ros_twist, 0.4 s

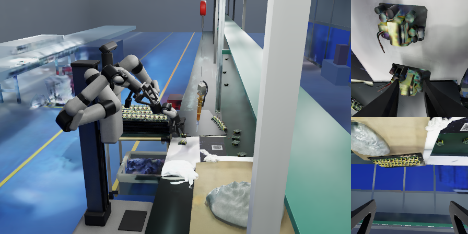R 280 -252 353, 78 -1 -62, 1 100 -1, 89. L 381 99 44, 32 19 -93, -94 16 -29, 29. Camera 540 -1687 804, -10 93 -34, 99 11 0

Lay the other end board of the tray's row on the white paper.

right_twist: {linear: {x: 0.000, y: 0.000, z: 0.000}, angular: {x: 0.00, y: 0.00, z: 0.00}}
right_gripper: {position: 0.089}
left_twist: {linear: {x: -0.003, y: -0.003, z: -0.030}, angular: {x: 0.00, y: 0.00, z: 0.00}}
left_gripper: {position: 0.023}
